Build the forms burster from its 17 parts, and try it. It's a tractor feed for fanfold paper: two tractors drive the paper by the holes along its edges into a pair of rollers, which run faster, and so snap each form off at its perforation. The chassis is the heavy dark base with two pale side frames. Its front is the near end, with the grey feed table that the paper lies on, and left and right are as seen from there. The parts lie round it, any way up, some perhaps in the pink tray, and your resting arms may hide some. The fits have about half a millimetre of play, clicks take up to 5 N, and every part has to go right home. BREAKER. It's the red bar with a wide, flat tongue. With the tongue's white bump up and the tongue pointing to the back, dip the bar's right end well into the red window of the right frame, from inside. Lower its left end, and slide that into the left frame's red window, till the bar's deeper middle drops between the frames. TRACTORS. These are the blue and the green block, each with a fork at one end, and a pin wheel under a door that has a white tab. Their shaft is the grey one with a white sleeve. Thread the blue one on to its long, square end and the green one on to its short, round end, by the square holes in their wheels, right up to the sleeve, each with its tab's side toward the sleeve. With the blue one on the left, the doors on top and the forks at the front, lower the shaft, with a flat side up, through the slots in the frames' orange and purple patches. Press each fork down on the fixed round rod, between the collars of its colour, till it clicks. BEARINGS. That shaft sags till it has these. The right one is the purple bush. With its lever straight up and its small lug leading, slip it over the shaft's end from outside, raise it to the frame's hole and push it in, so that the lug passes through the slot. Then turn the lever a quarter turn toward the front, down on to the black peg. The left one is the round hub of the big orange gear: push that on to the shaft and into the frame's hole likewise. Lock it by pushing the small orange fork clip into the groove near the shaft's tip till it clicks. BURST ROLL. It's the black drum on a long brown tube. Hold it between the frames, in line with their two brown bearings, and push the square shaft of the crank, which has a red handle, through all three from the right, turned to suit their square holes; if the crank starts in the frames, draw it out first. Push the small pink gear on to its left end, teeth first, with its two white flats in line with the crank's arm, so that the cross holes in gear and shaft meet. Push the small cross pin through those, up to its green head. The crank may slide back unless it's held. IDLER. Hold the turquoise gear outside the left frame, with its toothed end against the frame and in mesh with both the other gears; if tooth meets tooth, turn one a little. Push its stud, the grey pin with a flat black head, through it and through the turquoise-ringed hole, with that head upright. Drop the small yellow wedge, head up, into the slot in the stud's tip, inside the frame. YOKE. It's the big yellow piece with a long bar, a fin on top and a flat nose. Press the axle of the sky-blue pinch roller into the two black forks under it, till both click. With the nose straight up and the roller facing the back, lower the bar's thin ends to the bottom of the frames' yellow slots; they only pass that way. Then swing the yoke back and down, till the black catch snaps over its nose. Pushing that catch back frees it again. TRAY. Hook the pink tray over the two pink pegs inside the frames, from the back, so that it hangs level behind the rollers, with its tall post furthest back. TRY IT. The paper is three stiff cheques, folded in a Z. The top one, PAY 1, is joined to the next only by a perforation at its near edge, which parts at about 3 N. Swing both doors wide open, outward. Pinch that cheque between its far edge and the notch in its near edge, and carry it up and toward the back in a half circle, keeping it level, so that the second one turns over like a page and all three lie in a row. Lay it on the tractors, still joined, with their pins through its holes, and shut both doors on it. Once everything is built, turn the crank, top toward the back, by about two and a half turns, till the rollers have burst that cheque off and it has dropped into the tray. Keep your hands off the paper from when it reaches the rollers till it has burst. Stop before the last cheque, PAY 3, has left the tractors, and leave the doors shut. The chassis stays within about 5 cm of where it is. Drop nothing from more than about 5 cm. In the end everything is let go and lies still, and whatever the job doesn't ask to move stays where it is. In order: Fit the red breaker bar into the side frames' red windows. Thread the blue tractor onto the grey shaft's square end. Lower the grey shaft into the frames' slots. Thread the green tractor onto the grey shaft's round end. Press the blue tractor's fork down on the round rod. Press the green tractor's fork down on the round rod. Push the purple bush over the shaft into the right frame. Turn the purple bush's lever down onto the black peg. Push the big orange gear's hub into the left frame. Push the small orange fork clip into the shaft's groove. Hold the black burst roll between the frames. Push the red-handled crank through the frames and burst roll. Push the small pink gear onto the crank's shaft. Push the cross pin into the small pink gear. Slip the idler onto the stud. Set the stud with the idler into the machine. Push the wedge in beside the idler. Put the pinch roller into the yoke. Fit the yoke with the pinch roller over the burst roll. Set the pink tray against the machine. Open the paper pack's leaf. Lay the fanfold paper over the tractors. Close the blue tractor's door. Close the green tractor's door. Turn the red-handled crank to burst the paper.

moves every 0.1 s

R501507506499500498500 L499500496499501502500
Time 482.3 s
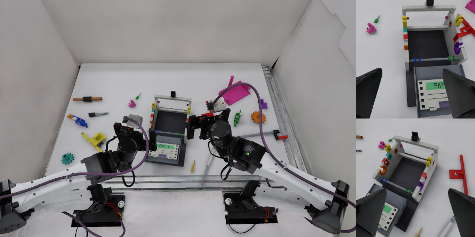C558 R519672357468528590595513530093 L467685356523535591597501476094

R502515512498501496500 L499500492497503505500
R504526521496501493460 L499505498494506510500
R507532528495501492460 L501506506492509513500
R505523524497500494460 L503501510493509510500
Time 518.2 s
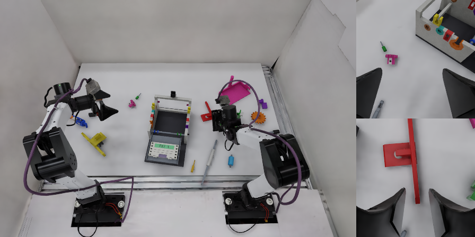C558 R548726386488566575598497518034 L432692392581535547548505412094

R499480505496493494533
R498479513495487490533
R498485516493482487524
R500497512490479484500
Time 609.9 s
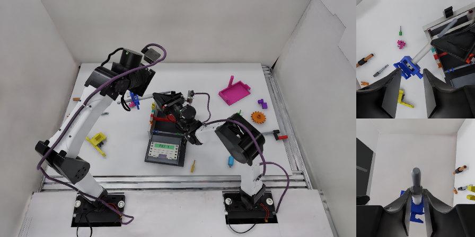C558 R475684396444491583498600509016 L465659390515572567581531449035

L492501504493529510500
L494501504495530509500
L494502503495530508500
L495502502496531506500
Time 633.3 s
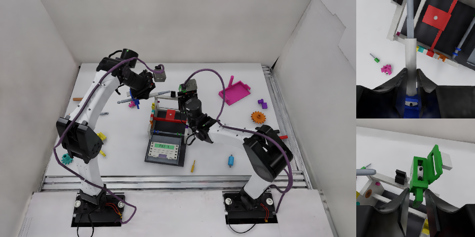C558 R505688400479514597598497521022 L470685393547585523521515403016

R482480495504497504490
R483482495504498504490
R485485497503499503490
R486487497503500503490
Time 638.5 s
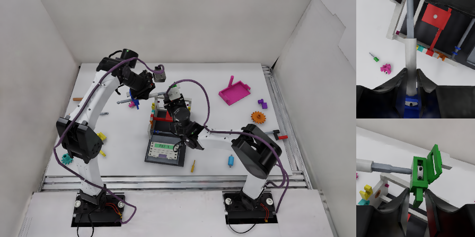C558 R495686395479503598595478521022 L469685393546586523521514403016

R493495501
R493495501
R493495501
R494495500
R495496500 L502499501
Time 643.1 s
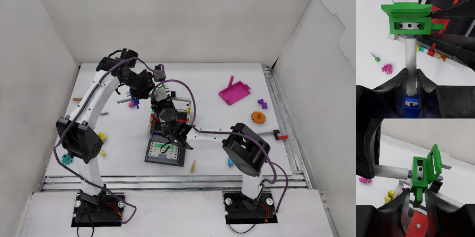C558 R483684393479503598595477522022 L469685393546585523521515403016

R490500497
R490500497
R490500497
R490499497
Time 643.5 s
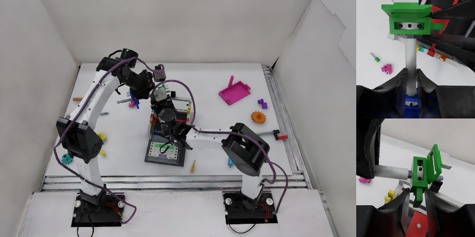C558 R483684393479503598595477521022 L469685394546586523521515403016

R490499497
R490499497
R491499496
R493499496 L502499499
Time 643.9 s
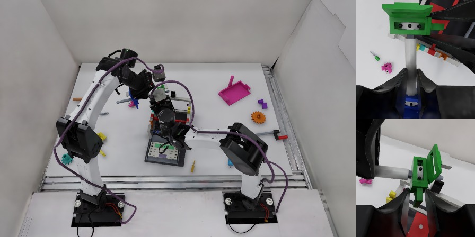C558 R482685394480502598595478520022 L469685394545586523522515403016

R494498497 L503499499
R494498497 L503499499
R494498497 L503499499
R497498498503498501490 L503499499
R499499498506498502490 L503499500
R501499498508497503490 L504499499
R505499498510497503490 L505499499
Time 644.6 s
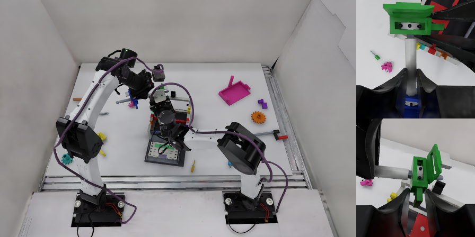C558 R482685394480499598596479520022 L468685394545586523522515404016

R504499498509497503490 L505499499
R502499498507498503490 L504499499
R500499498505498502490 L503499500
R501499498503499501490 L502499499
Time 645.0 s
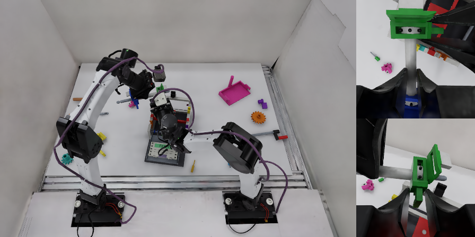C558 R481685393478493597596480520022 L469685394546586523521515403016

R500499497
R498500497
R498500497
R498500497
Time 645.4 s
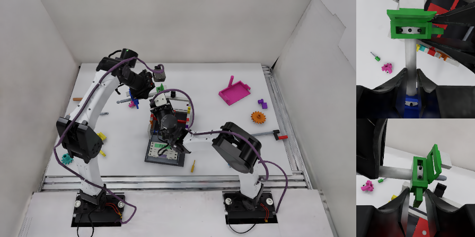C558 R481685393479491597596480519022 L469685394546586524521515403016

R498500497
R498500497
R498500497
R498500497
R498500497
R499500497
R500500497
R502500498
R503500498
R505500499
R504500499500498500517
R504500499500498500517
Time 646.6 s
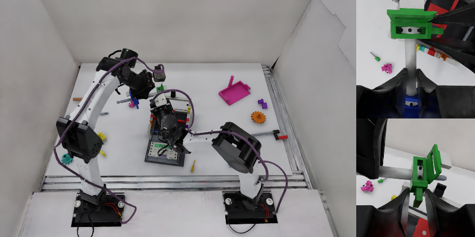C558 R481685393478491597596480520029 L469685394546586523521515403016

R504500499500498500516
R508500501
R508500501
R508500501
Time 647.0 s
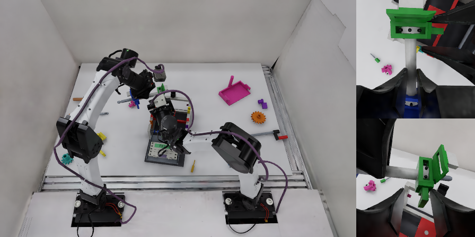C558 R480685393477491597596480521038 L470685393547585523521515403016

R508500501
R508500502
R508499503
R508499496 L498500501
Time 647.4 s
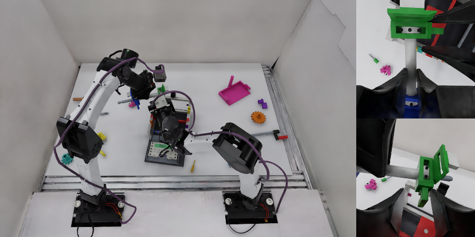C558 R480685392475491596595480523038 L470685393547585522520514403016

R508500488 L498500502
R510502482 L497500502
R511502480 L495499503
R511501478500504501500 L493500504502498502490
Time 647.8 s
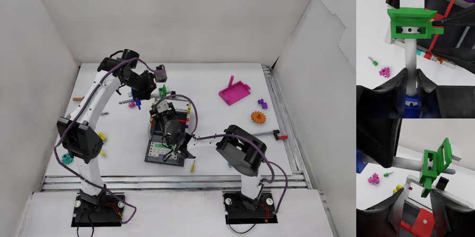C558 R482686388472492596594479526038 L471685392549585521519513403016

R514500479500505501500 L493500503
R523497493500505499500 L493500503
R531495507500504497500 L493499503
R539494522499503495500 L494498502
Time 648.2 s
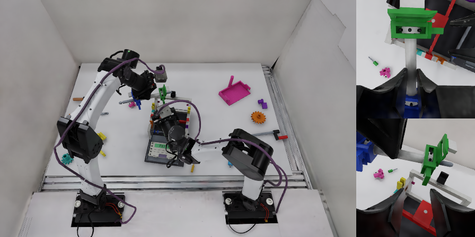C558 R484685382468491594593479530038 L471686393548585522519514403016

R544498531498502492500 L495498501
R545505532496500489500 L501501497500501501490
R544512528494497487500 L506503494500504500490
R539516523493496486500 L509505492499505500490
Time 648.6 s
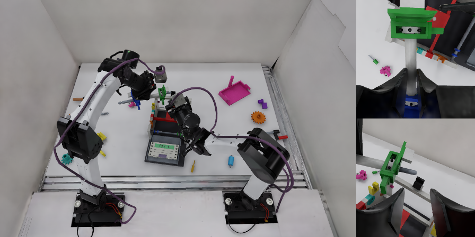C558 R498682391466494594591475532038 L471687393547586522520514403016

R540518519491495487500 L513507490499507500490
R542518515490495487500 L519508487500510500490
R546520513489494488500 L524510485500512500490
R535519510491496490500 L520507487500511499490
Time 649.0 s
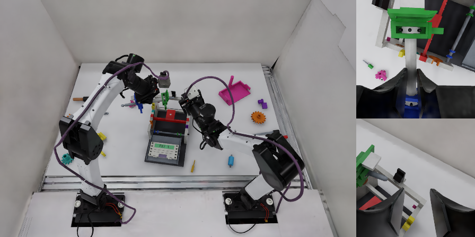C558 R510682396459502591587471540038 L474690389547587518513513402016

R535521505490496491500 L521507486500512498490
R536524500489495491500 L523509483500514498490
R547525499487495491500 L529513477499516498490
R541518501491498493500 L527509480499514497490
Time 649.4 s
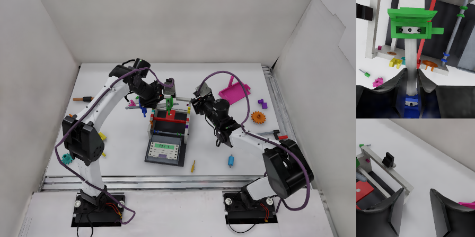C558 R521685396453511588583471548038 L479694385547588512504512401016

R537518495490496495500 L527509479499515496490
R535523489488495496500 L525510479499515496490
R544525485486494496500 L527515476499516496490
R538520490489498497500 L524511479498514496490
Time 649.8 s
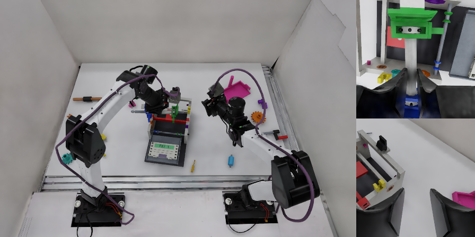C558 R532687393448517584580475555038 L484699379548588506492511401016

R532518484488496498500 L521512482499512496490
R530521478487495500500 L517513486499510496490
R536522475485495501500 L515518486499509496490
R533519480488497501500 L515514486498509497490
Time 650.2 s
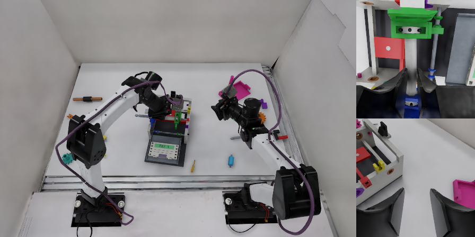C558 R541687388443522579578482561038 L487704375548588502486510401016

R522518480489496501500 L514510490499507496490
R515519479489496502500 L511505494500506495490
R516519480489498502500 L509507494499504496490
R517515484491499502500 L507506493499504496490
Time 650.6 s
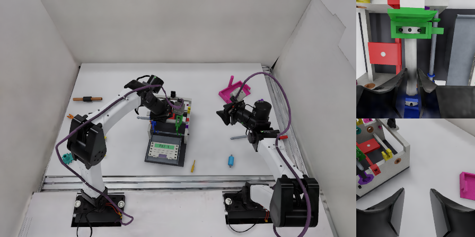C558 R545688381437524574574490566038 L488708375549587501484510402016

R515514487492500501500 L507503494499504496490
R513515490492501501500 L507502494499504496490
R512516492492501500500 L508501494499504497490
R512515493493502500500 L507501494498504497490
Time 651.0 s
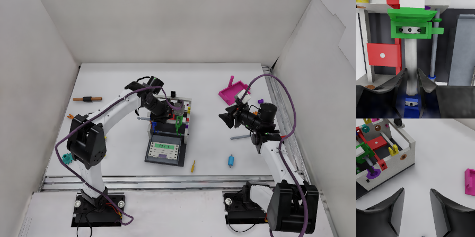C558 R547688377434524571572494569038 L489709375549587502483511402016

R514515494493502500500 L507502493498503497490
R514514494493502500500 L506503493498503497490
R512514497494503499500 L506503493498503497490
R509514499494503498500 L506501493498503497490
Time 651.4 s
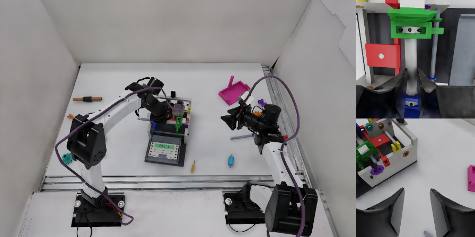C558 R548688375433524570572497570038 L488710375549587502483511402016

R508513501495503498500 L507498493498503497490
R508513502495504498500 L506498493498503497490
R509512503496504498500 L506498493498503497490
R509512504496505497500 L506498493498503497490
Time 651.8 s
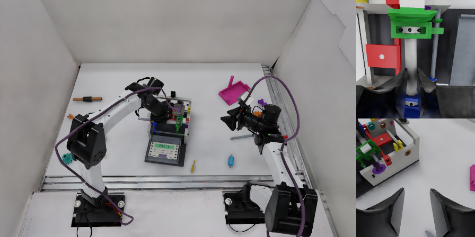C558 R548689375432524569571498570038 L489710375549587502483511402016

R509512504496505498500 L506498493498503497490
R507510504497504498500 L504499494498503498490
R506508504497503498500 L503499495
R504505503499502499500 L501500497
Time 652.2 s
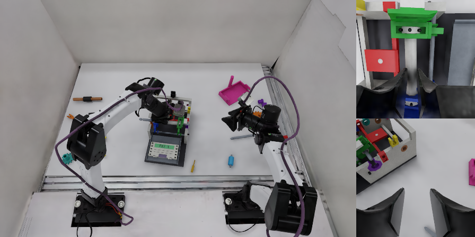C558 R550692375435528570573499568038 L490709374552585499481511402016

R502502502 L499501498
R501498501 L499501499
R500497501 L498501499
R499497500 L498501499
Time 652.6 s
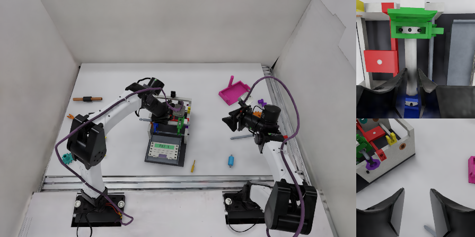C558 R550692375435529571574499568038 L490709373552585499481510402016

R499498500
R499498500
R499498500
R499497500
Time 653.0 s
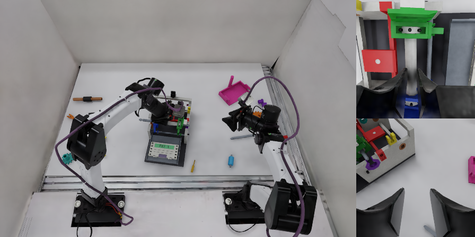C558 R550692375435529571574499568038 L490710373552586498481510402016

R499497500
R499498500
R499498500
hold
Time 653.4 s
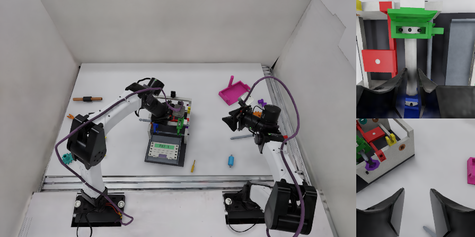C558 R550692376435528571574498568038 L490710373552586498481510402016

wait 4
L501502502
L501504502501500500490
L502506503
L502508503502500500490
L503510503
L503512503503500500490
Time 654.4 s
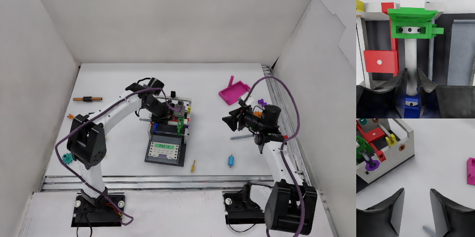C558 R550692376435528571574498568038 L491710373552585499481511402016

L502512502
L502510501
L501507501
L501507501
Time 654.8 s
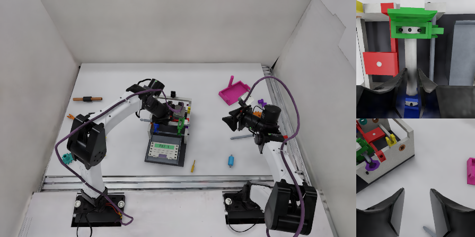C558 R550692376435528571574498568038 L491711374553585499480512403016

L500507501
L500507500
L500505500
L500503501
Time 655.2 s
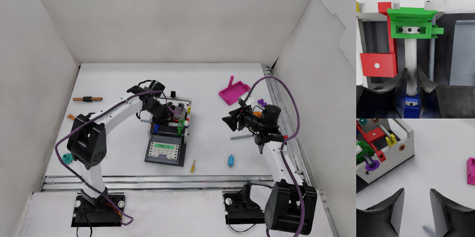C558 R550692376435528571574498568038 L491713373552585500480512403016

hold
hold
hold
hold
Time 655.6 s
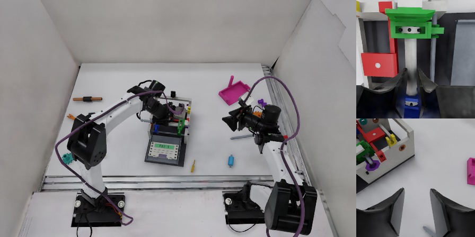C558 R550692376435528571574498568038 L491713374552586500480513403016

hold
hold
L499500500
L499501499
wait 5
L499500499
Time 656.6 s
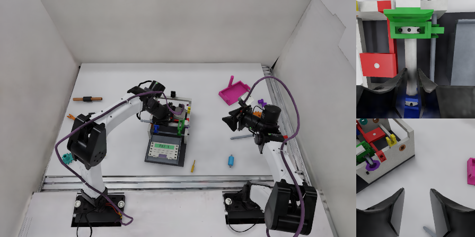C558 R550692376435528571574498568038 L491713374552586500480512403016

L499501500
L499502500
L499502500500499499490
L499503501
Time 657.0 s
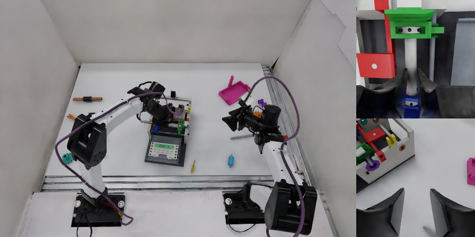C558 R550692376435528571574498568038 L491715373551586500480512403016

L500502501
L500501501
L500501501
L500502502
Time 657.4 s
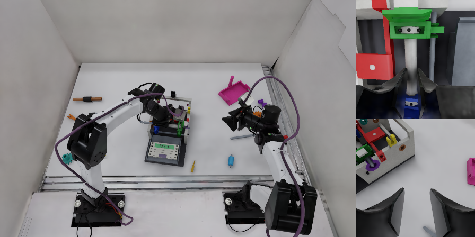C558 R550692376435528571574498568038 L491716373551586500480512403016

L500502502
L500503502
L500504502
L500504502498499499490
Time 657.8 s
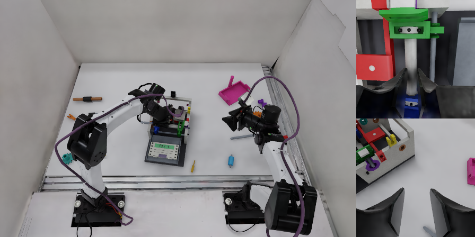C558 R550692376435528571574498568038 L491717373552586501480513403016

L500504503
L500504502
L501504501
L501504501
L501504501
L501504501
L501504501
L501504501
L502503501
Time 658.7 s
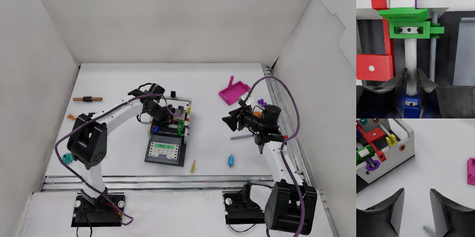C558 R550692376435528571574498568038 L491717373552585500481512403016

L502503501
L502501501
hold
L501498500
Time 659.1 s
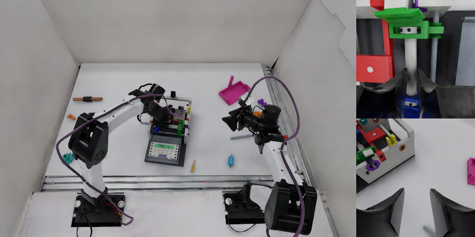C558 R550692376435528571574498568038 L491718374552585500481511402016

L502497500
L501498500
L501498500
L501498500
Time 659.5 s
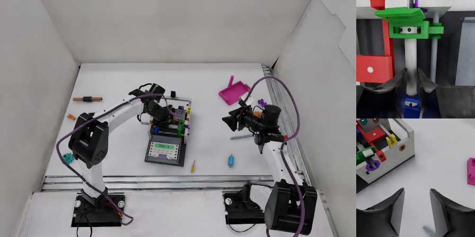C558 R550692376435528571574498568038 L491718374552585499481511402016

L501498500
L501498500
hold
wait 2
L500501501498500500490
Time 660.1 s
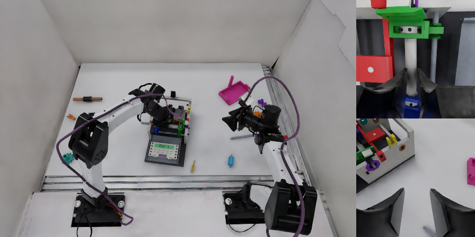C558 R550692376435528571574498568038 L491718374552585499481511402016

L499502501496500501490
L499504501494500501490
L498505501493500501490
L498504500496500500490
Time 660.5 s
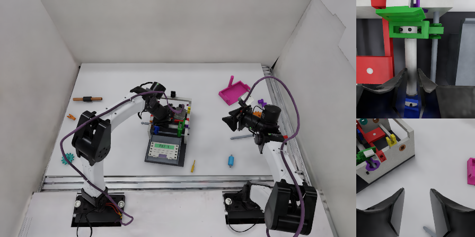C558 R550692376435528571574498568038 L491718374552586494481505402016

L499503500
L499503500
L499503500
L498503500
L498503500
L499503500
L499503500
L499503500
L499503500
L499503500
L499503500
L499503500
